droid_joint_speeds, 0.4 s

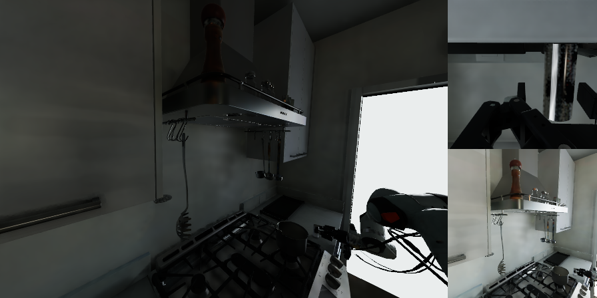R joints -29 39 -20 -110 116 99 -146, 620 -358 55, 94 31 -12, -31 95 0, 61. Camera 94 637 677, 89 -45 -9, -45 -89 2

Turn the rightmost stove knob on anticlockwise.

[0.01, 0.00, -0.01, 0.00, 0.00, 0.00, 0.00, 0.30]
